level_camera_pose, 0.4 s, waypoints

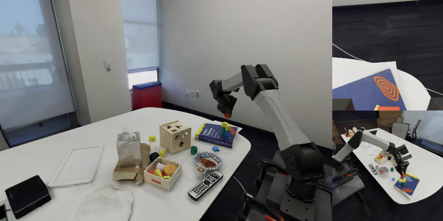R 363 403 966, 60 60 53, 65 3 -76, 26. Camera 602, -1 36 93, 100 2 0
R591601492560560553565503424026

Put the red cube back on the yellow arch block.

R591608493560560553566500425015
